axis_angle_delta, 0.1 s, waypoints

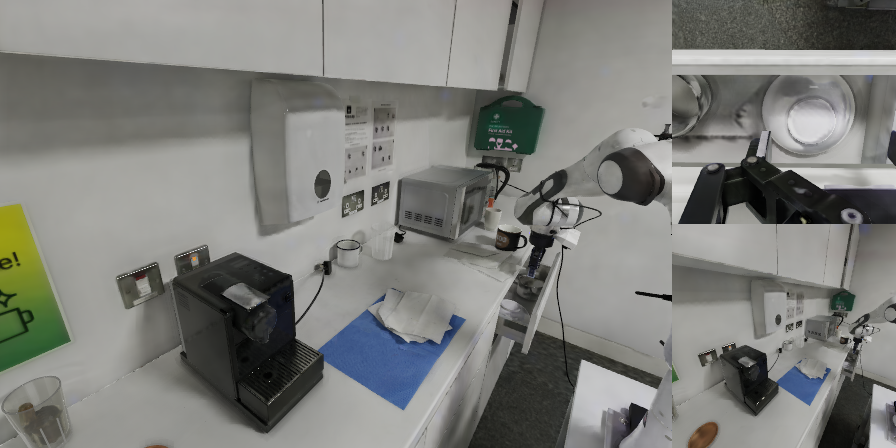R 484 357 8, 0 0 -100, -100 -2 0, 88. Camera -785 232 600, 71 60 -36, 65 -76 0

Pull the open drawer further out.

position: 0.9 -0.3 -3.7; rotation: -0.21 -0.92 -0.32 0.1
